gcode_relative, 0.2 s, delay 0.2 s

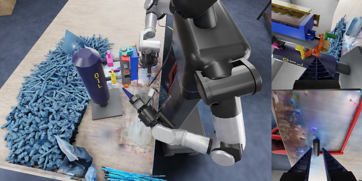R 157 -271 15, -6 -18 -98, 100 -2 -6, 35. L 318 32 212, 59 -80 14, -11 -26 -96, 0. Camera 278 469 887, -3 -53 -85, -100 5 0

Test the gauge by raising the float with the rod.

T1 G91 G1 X-0.8 Y1.1 Z-1.0 A0.1 B0.0 C0.5 S0.0
T2 G91 G1 X-1.0 Y0.1 Z0.0
